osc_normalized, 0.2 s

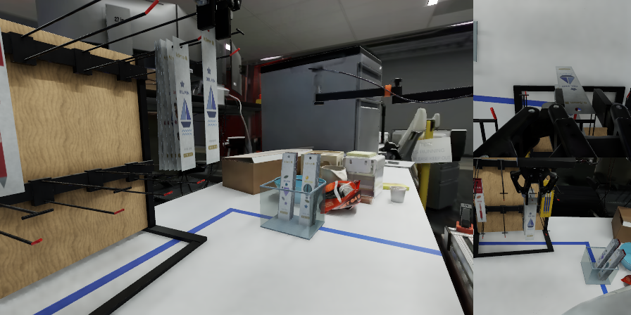R 388 139 395, 0 0 -100, -9 100 0, 33. Camera 191 398 267, 54 -83 -13, -84 -54 -2

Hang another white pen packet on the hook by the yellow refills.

[0.000, -0.002, 0.000, 0.000, 0.000, 0.000, 1.00]
